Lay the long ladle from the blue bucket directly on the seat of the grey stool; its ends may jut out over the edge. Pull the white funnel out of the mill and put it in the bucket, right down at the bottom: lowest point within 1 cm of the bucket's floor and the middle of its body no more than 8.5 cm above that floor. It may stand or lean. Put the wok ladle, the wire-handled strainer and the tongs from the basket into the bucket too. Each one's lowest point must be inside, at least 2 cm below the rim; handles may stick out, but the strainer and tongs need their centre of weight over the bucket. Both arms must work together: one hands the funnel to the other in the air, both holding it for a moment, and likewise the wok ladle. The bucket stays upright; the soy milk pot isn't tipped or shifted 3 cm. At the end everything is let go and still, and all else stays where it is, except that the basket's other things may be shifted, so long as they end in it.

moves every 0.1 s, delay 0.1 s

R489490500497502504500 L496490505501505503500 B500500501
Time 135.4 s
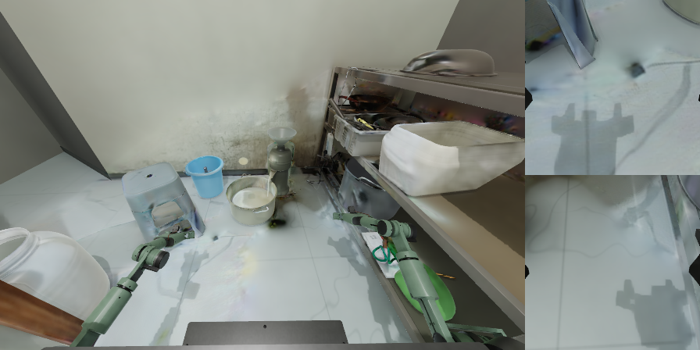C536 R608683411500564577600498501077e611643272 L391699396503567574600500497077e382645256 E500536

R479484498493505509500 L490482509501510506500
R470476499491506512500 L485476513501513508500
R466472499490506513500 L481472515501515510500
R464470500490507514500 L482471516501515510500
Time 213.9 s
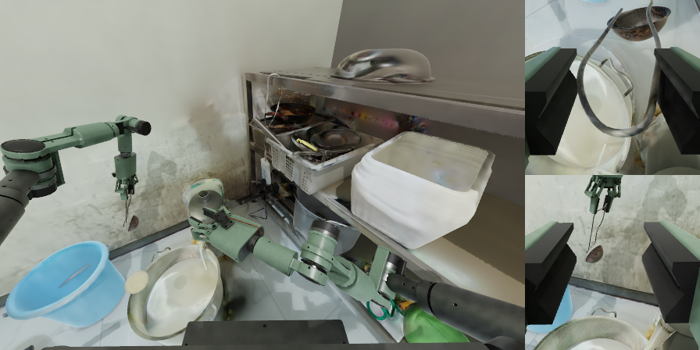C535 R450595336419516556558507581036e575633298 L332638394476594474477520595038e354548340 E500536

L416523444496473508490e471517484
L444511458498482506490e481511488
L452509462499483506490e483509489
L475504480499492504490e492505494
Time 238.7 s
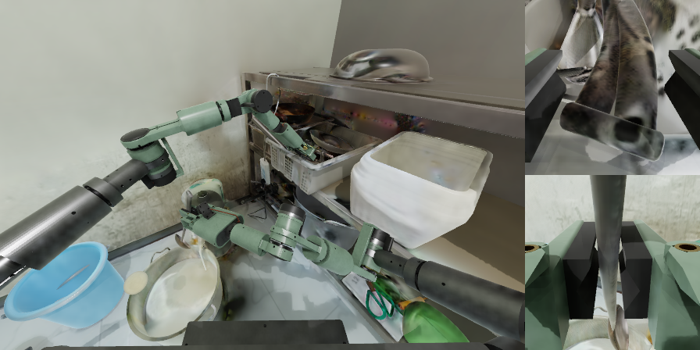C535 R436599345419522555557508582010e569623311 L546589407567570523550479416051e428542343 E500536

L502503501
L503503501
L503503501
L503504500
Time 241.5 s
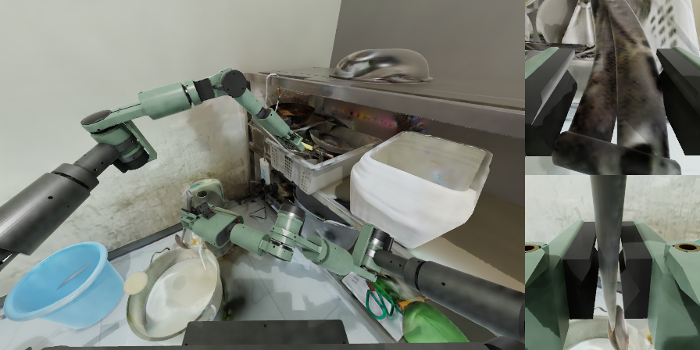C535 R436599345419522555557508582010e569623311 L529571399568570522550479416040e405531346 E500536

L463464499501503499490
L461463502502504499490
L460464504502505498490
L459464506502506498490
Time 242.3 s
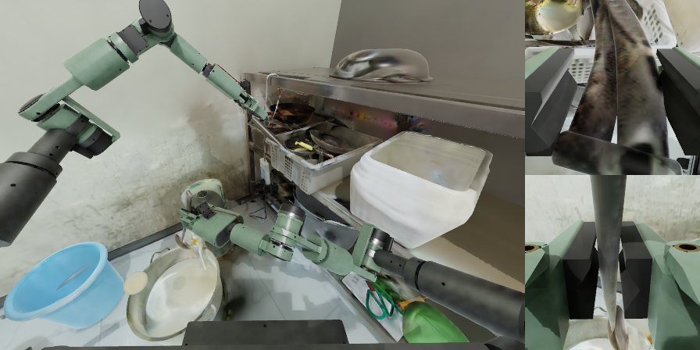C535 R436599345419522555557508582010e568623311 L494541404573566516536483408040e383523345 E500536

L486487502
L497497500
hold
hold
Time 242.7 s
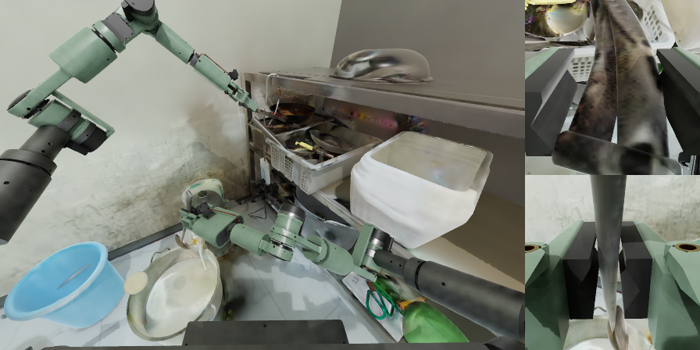C535 R436599345419522555557508582010e569623311 L491538404574565515533484407040e379522344 E500536

hold
L489508508500498501490e494503500
L454533528501495506490e478511499
L405567548501491514490e459521497
L355597555499487521490e441530491
L406562530499491513490e462519493
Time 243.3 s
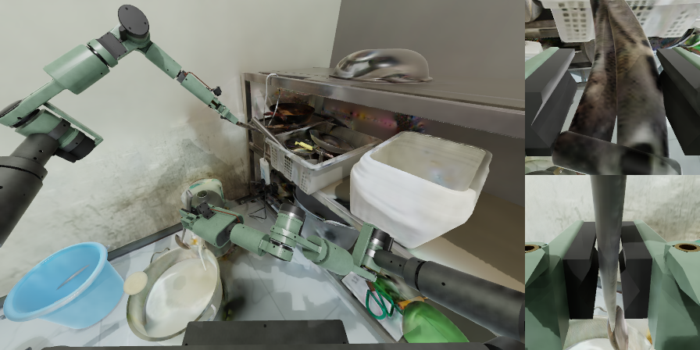C535 R436599345419522555557508582010e568623311 L454563421558578524546493411040e368528342 E500536

L385572518497491516490e456521486
L411554510497494513466e468515489
L368576498493490519486e456520480
L401556495495495514500e466514484
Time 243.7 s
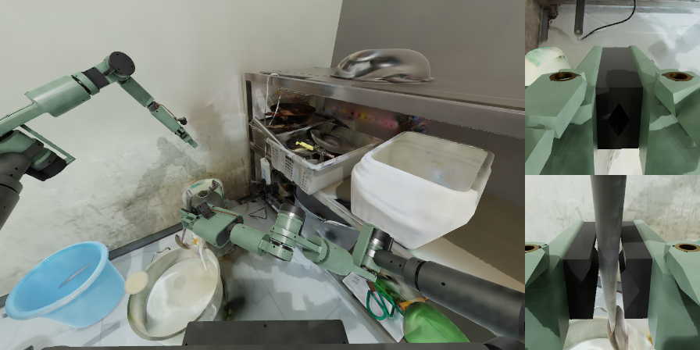C535 R437599345419522555557508581010e569623310 L410590426536590525555501416000e352535338 E500536

L500500500500500500500
L500500500500500500500
L475514498498498503500
L486508499
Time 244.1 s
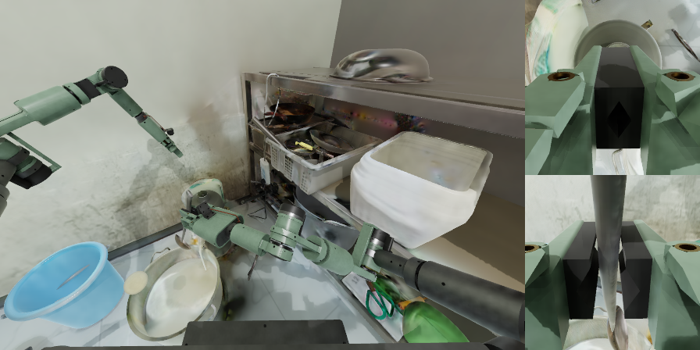C535 R436599345419522555557508582010e569623311 L397596425531592524559501419000e346537335 E500536

hold
hold
hold
hold
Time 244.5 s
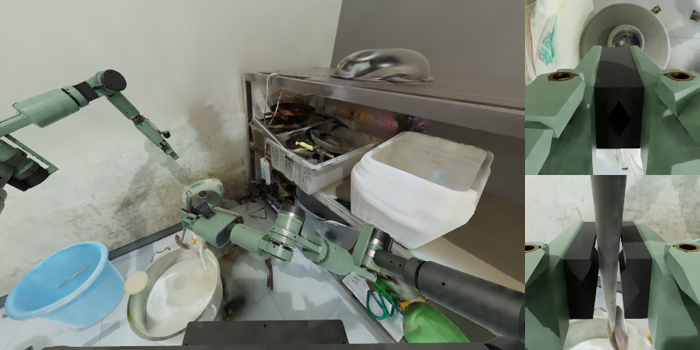C535 R436599345419522555557508582010e568623311 L397596425531592524559501419000e345538335 E500536

hold
B500503506
B501506511
B501509516
B502512519
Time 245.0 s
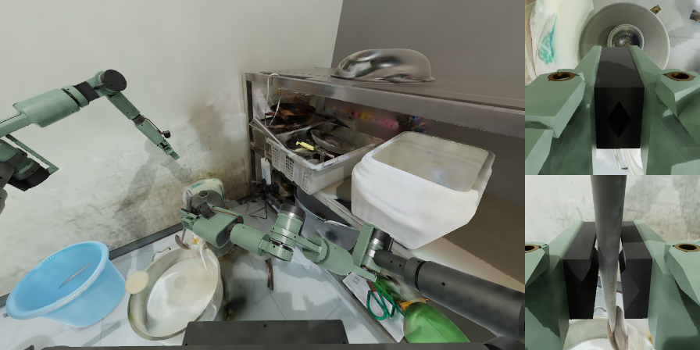C535 R435599345419522554557508582010e567623311 L396596424531592524559501419000e344538334 E500536

B502513521
B503514522
B503514522
B503513522
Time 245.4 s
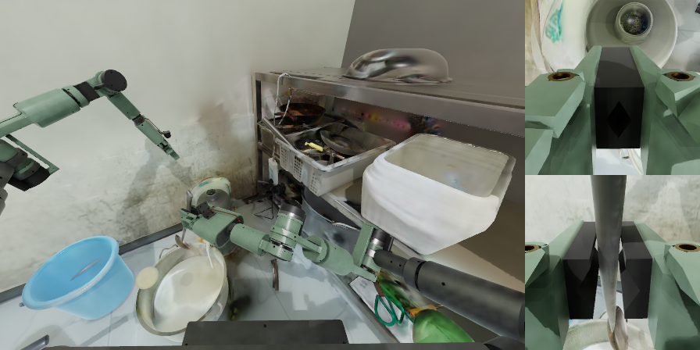C535 R438599340418522553555508583010e571623308 L398596418530592524560501420000e348538328 E500536

B503513522
B503513522
B503513522
B503514521
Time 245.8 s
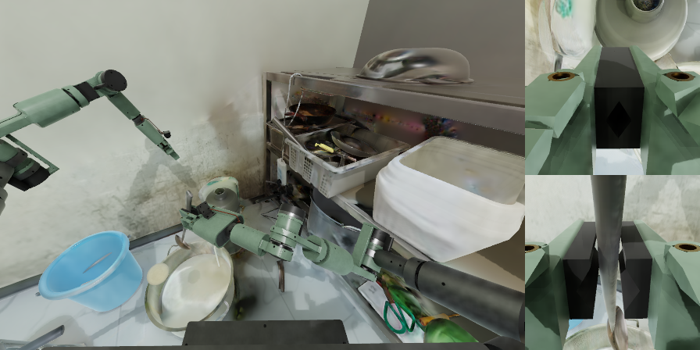C535 R436599343418522553556508583010e569622311 L396596422531592524560501420000e345537331 E500536

B503514522
B503514521
B503513522
B503513522
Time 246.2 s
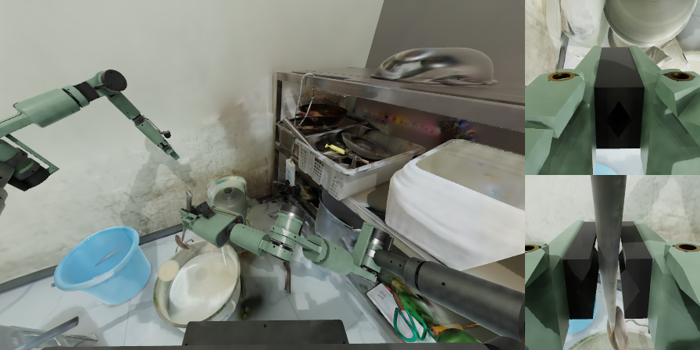C536 R433599345418522553556508583010e565623312 L393596424531592524560501420000e342538333 E500536

B503513522
B503513522
B503513522
B503513522
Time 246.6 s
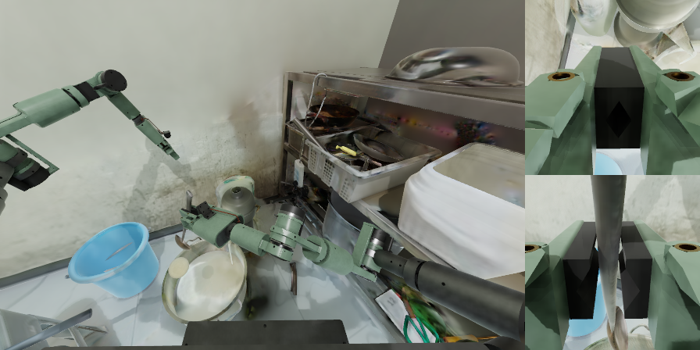C535 R437598345419522554557508582010e569621311 L398595424531592524559501419000e346537334 E500536

B503513521
B503513521
B503513522
B503513522
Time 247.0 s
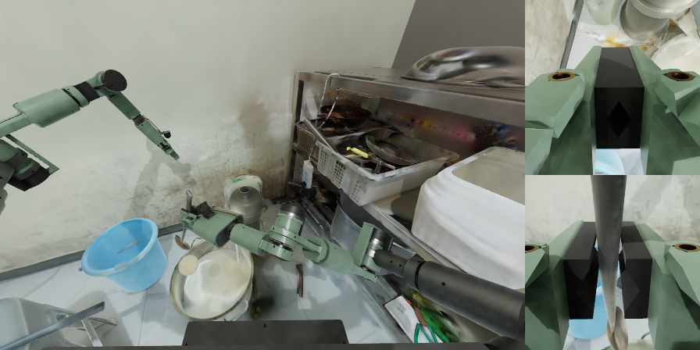C535 R435601343418522553555508583010e569624311 L396598421530592524560501420000e345539331 E500536

B503514522
B503514522
B503514522
B503513522
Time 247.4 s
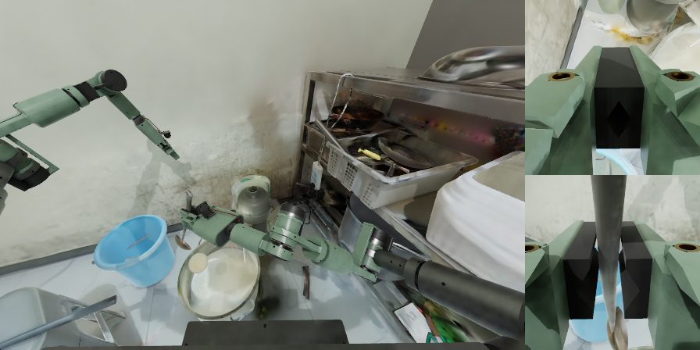C536 R437602346418522553556508583010e570626314 L398599425531592524560501420000e347541335 E500536

B503513522
B503513521
B503513521
B503513522
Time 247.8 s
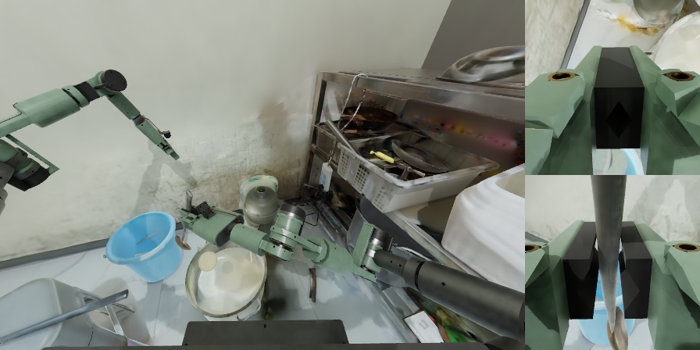C536 R432601340418522553556508583010e565624308 L392598419531592524560501420000e342540329 E500536

B503513522
B503513522
B503513522
B503513522
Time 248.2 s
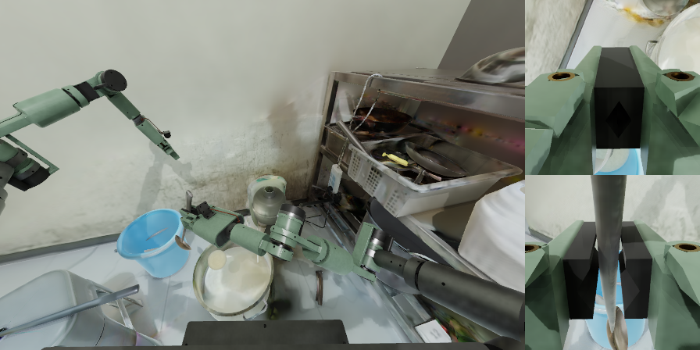C536 R440602345417522552555508583010e574626315 L400599424530592524561501421000e350541333 E500536

B503513522
B503513521
B503513521
B503513522
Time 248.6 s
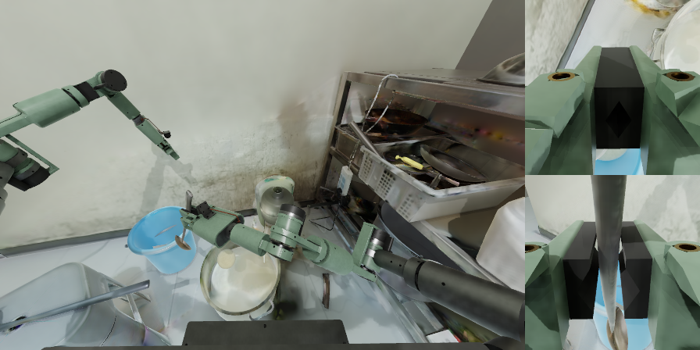C535 R434600343418522553556508583010e567624311 L394597422531592524560501420000e344539331 E500536

B503513522
B503513522
B503513522
B503513522
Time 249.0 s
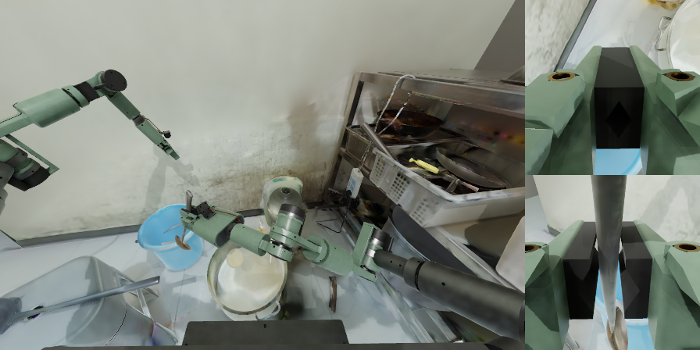C536 R435603342419522554557508582010e567627309 L396600422531592524559501419000e344542332 E500536

B503513522
B503513522
B503513521
B504513522
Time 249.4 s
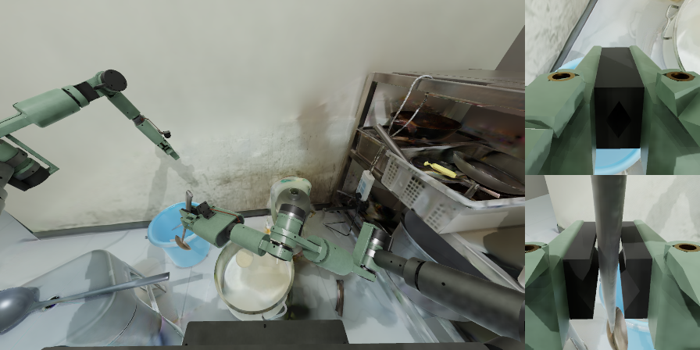C535 R434598343418522553556508583010e567622311 L394595422531592524560501420000e344537331 E500536

B504513521
B504513522
B503513522
B503513522
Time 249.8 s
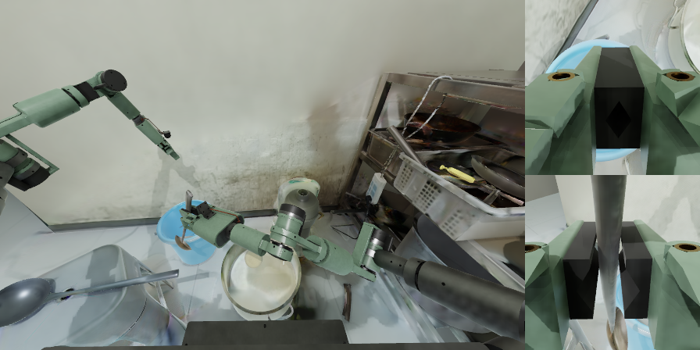C536 R434600344419522554556508582010e567624311 L395597423531592524559501419000e344539333 E500536

B503513522
B503513522
B503513522
B503513521
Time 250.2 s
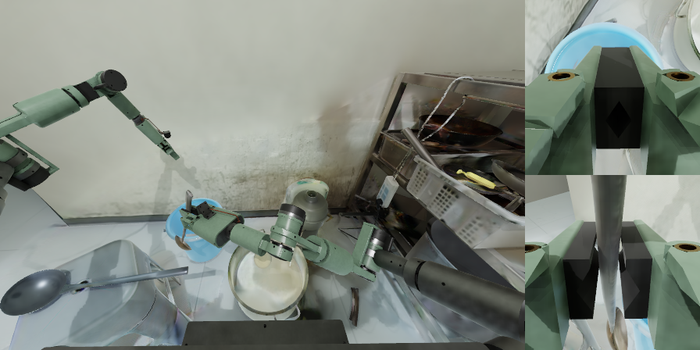C536 R433601343418522554556508582010e566625310 L394598422531592524559501420000e343540332 E500536

B504513521
B504513521
B504513522
B503509516
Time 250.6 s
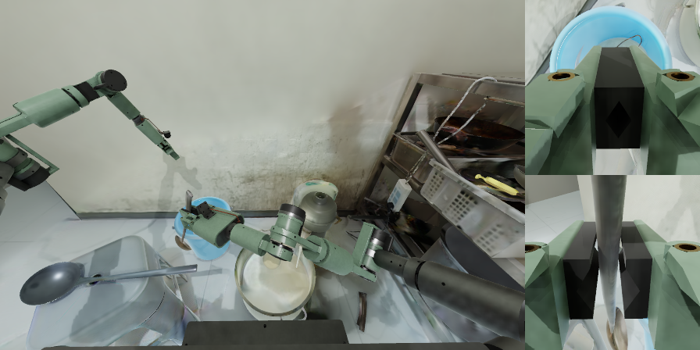C535 R434600344418522554556508582010e568623311 L395597423531592524559501419000e345538334 E500536

B502506511
B501503506
hold
hold
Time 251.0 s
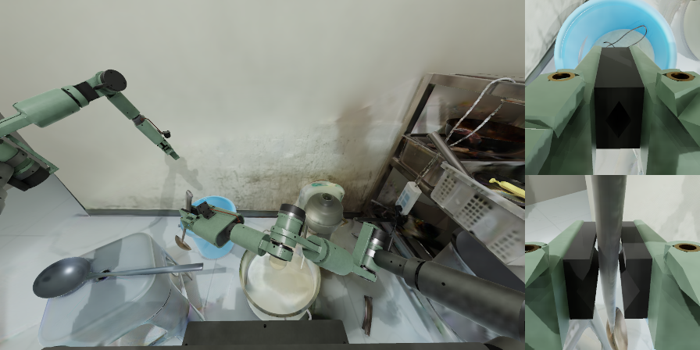C535 R438597344419522554556508582010e570621311 L398594423531592524559501419000e347536334 E500536

hold
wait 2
R498498507500501501490e499499501
R493492526501504504490e496496503
R489484548503506507490e493493505
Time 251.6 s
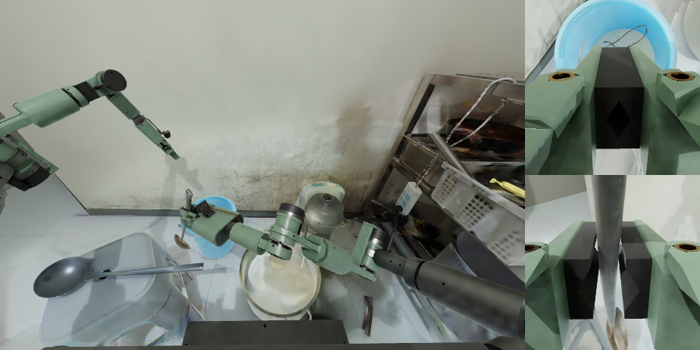C535 R436596349419519556558509581010e569620312 L399594424531592524559501419000e347536334 E500536

R487480563504507508490e491490507
R488480569505508509490e489488508
R490483567506507508490e489488508
R493487557506505506490e490488507
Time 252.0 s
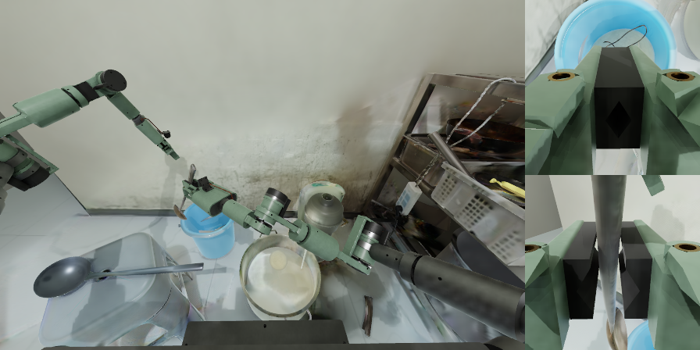C535 R431588378425505566566511575010e566616314 L399594424531592524559501419000e347536334 E500536

R496491543505504504490e492491505
R498494525503502502490e495494503
R499498509e499498501
hold
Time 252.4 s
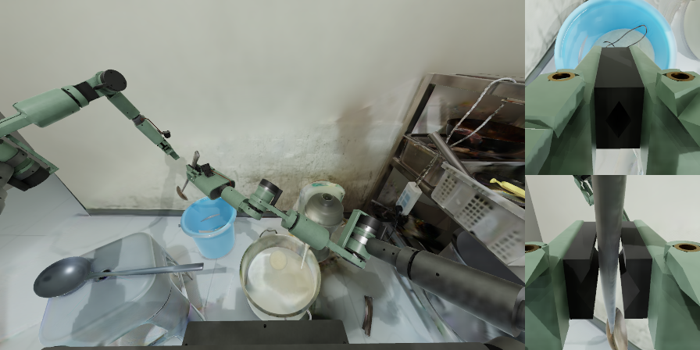C535 R430585390427498568568511573010e563613316 L399594424531592524559501419000e347536334 E500536

hold
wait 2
R498504501501500499490e500501499
R494517504503499497490e500501499
R489532508506498495490e500501499
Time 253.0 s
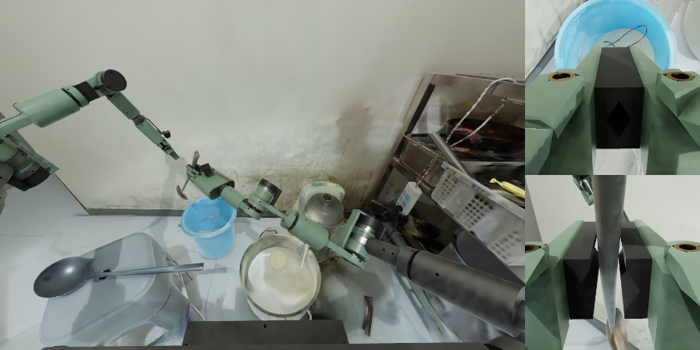C535 R429587391426498568567508574010e563613316 L399594424531592524559501419000e347536334 E500536

R486548510508497491490e499501499
R486561510510495488490e499501499
R488572508511493487490e499501499
R493579505511492485490e498500499
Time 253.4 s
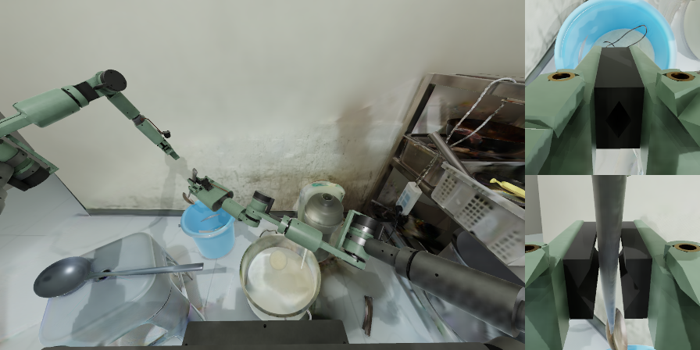C535 R423612395421500562561487578010e562613315 L399594424531592524559501419000e347536334 E500536

R500584503511491483490e498500499
R507585501509490483490e498500499
R513579498507490484490e499500500
R517567497505491486490e500500501
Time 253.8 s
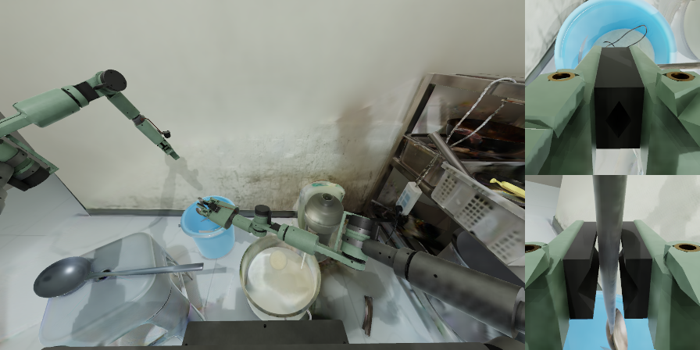C535 R426649396415513551543462582010e562613315 L399594424531592524559501419000e347536334 E500536

R516550498503493489490e500500500
R510530498503496493490e499500500
R504511499501498497490e499500500
hold
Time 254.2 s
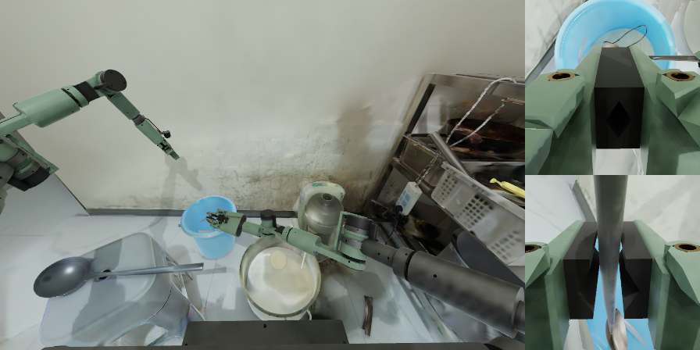C535 R430663395413521545533457584010e562613315 L399594424531592524559501419000e347536334 E500536

hold
hold
hold
R500506500
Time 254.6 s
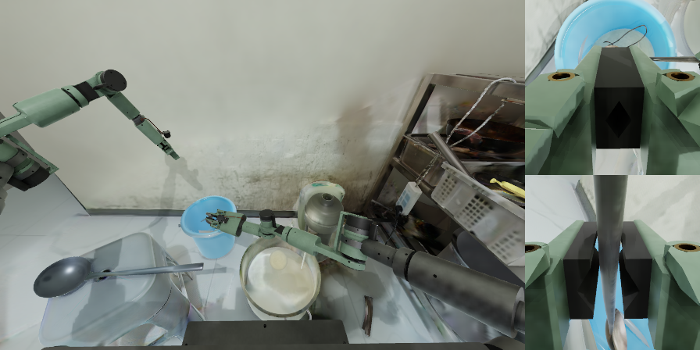C535 R430663394413521545532456584010e560613314 L399594424531592524559501419000e347536334 E500536

R500512500
R500514501
R499509499
R498507499
